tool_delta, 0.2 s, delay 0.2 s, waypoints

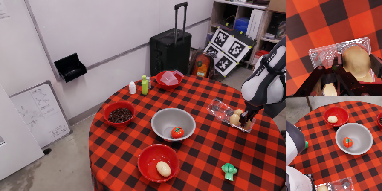R 433 674 611, 0 100 1, -81 0 -59, 45. Camera 718, -3 62 78, 100 5 0

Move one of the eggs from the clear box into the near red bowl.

R500523428500501499461
